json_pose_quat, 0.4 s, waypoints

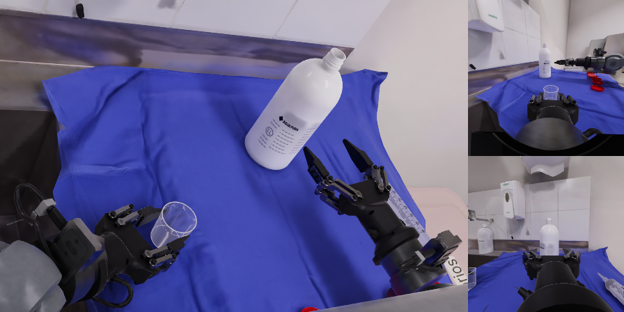R 482 -457 112, 98 18 0, 18 -98 0, 89. L 408 -199 33, 41 -87 -26, -91 -42 0, 47. Camera 4 213 702, 51 -55 -66, -34 -84 43
{"right": {"position": [0.482, -0.457, 0.112], "rotation": [0.062, -0.705, -0.064, -0.704], "gripper": 0.089}, "left": {"position": [0.408, -0.199, 0.033], "rotation": [0.326, 0.670, -0.426, 0.513], "gripper": 0.047}}

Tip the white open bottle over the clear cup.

{"left": {"position": [0.408, -0.199, 0.042], "gripper": 0.044}}
